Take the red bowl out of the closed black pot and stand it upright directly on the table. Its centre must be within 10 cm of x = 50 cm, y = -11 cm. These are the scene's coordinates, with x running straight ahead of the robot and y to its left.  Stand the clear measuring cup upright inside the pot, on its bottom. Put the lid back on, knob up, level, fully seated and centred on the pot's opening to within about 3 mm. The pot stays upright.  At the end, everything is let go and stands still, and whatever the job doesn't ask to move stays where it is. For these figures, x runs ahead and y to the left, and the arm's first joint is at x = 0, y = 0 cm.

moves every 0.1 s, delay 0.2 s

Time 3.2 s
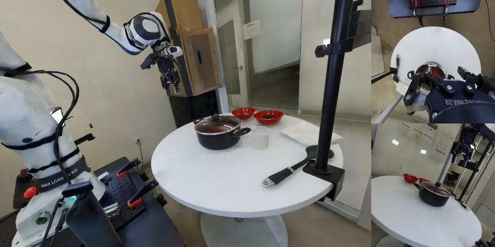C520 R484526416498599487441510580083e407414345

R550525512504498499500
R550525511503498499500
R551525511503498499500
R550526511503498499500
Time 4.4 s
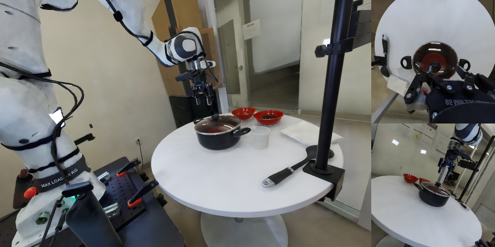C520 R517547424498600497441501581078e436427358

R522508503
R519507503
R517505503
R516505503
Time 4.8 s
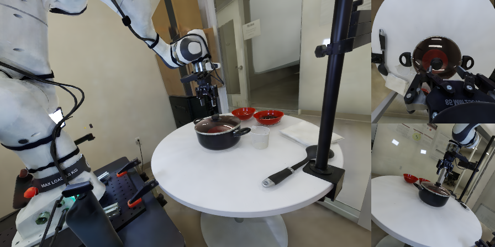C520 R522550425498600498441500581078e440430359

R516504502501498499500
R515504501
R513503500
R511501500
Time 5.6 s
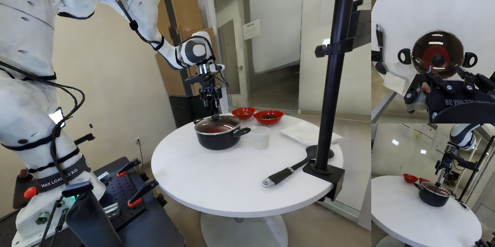C520 R526553427498600499441499581078e444433360

R505499499
R504500499
R502500499
hold
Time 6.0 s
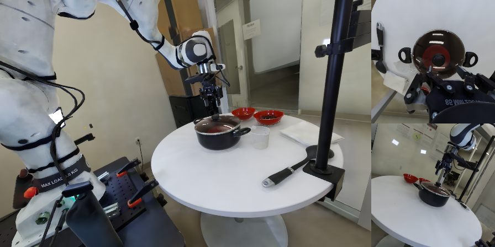C520 R527552427499600500440500580078e444433361

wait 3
R500511495
R500520491
R499526488
R498522489
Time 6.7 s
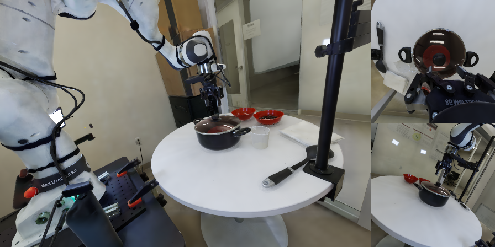C520 R528554426499600500440500580078e445434361

R497519492
R496515495
R496513497
R496512497
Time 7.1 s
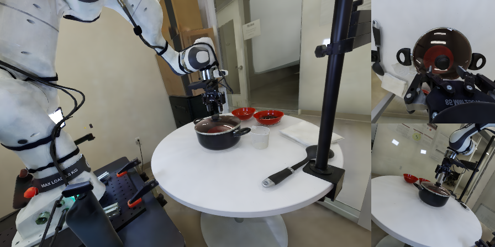C520 R529560424499600500440499580078e447436361

R496511497
R496511496
R496511496
R496511496
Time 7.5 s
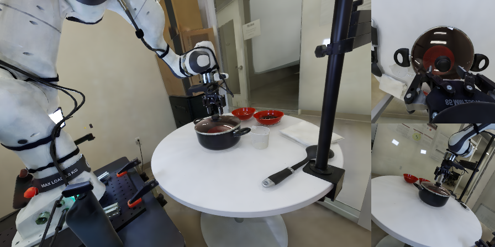C520 R528564424499600500440499580078e448437362

R496508496
R496505497
R496502497
R496500497
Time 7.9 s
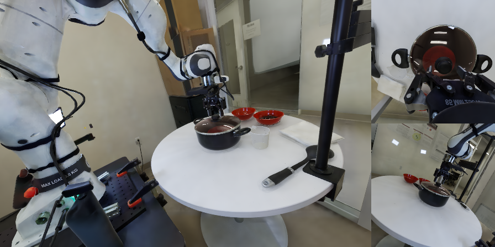C520 R528566424499600500439499580078e449438362

R496499497
R496500497
R496499497
R496499497
R497498498
R498497498
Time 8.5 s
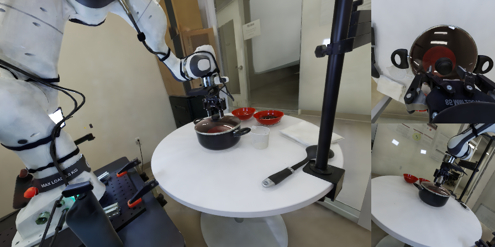C520 R528567424499600500439499579078e449438362

R498496499
R499496499
R499498500
hold
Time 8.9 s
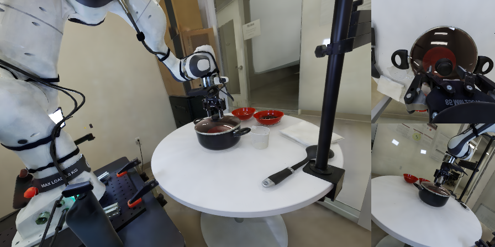C520 R528567423499600500439500579078e449438362

hold
hold
hold
hold
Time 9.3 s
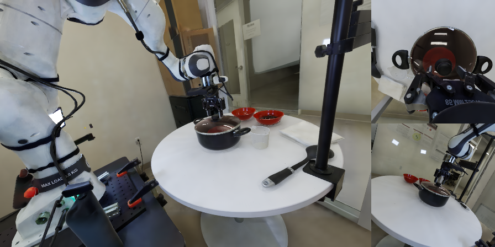C520 R527566423499600500440500580078e448437362

hold
R500500500500500500460
R500500500500500500460
R500500500500500500460
R500500500500500500460
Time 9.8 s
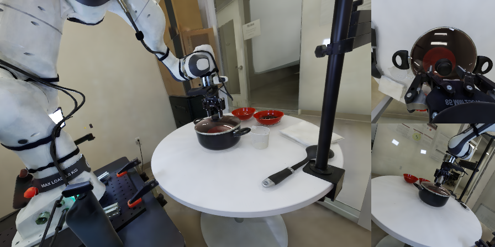C520 R527566423499600500440500580065e448437362

R500500500500500500460
R501501500500500500460
R501501500500500500460
R501501500500500500460
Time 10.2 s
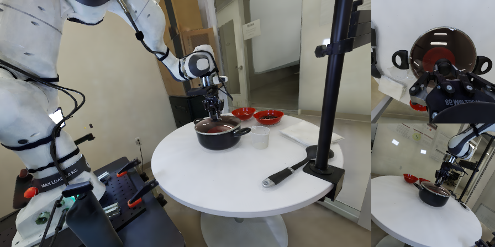C520 R527566423499600500440500580045e448437362

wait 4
R501478500
R500455500
R486453502
R471454505
R459463508
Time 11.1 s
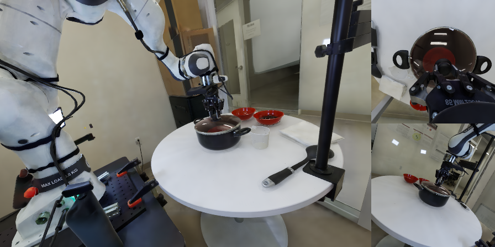C520 R527563423499600499440500580045e446436362

R447476509
R442484508
R442488508
R458488506
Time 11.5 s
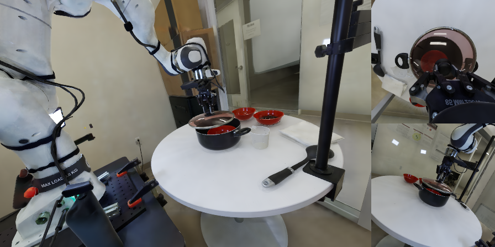C520 R516557425499600498439501580045e440430360

R460487506503501499490
R460487507503501499490
R454487508503501499490
R462487508503501499490
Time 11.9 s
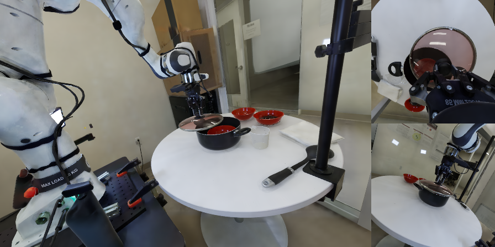C520 R504558427498600497439501580045e434427359

R460486509503501499490
R459486509503501499490
R454487510503501499490
R463486509503501499490
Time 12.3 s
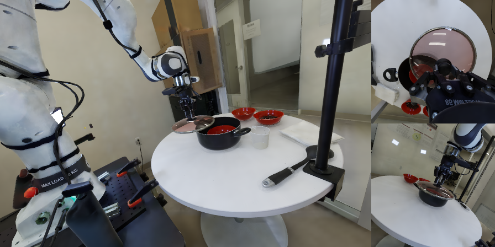C520 R492559428499600497439501580045e429424359

R461487509503501499490
R460487509503501499490
R455487510503501499490
R464487509503501499490
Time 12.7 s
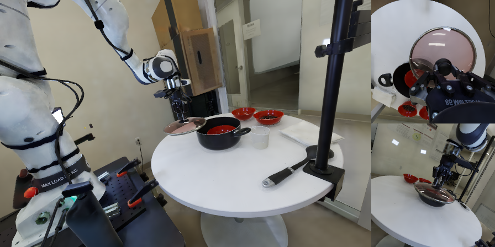C520 R482560430499600497439501580045e425422358

R462487510503501499490
R460488510503501499490
R455490511503501499490
R465489510503501500490
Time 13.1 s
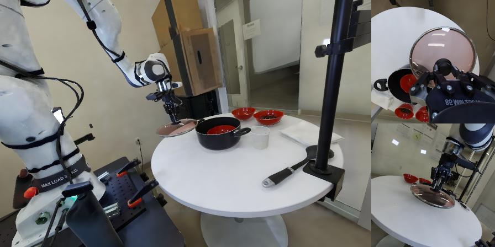C520 R469561431499600497439502579045e420420358

R475502508503501500490
R486515507503501500490
R491527506503501499490
R495538507
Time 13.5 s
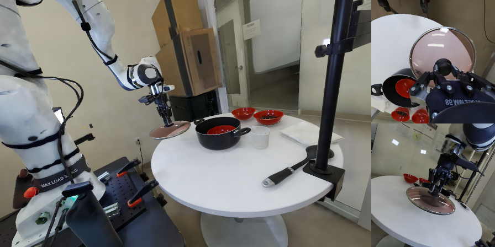C520 R460563432499600498439501579045e419420359

R499544508
R502543509
R504532510
R505526512
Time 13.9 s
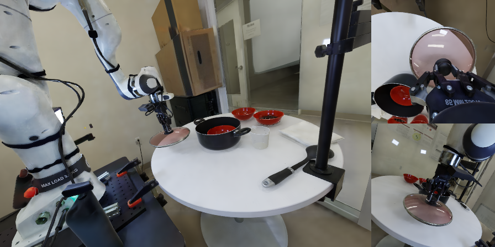C520 R457574431500600498439501580045e423423363

R507520514
R508517515
R508514514
R507512513
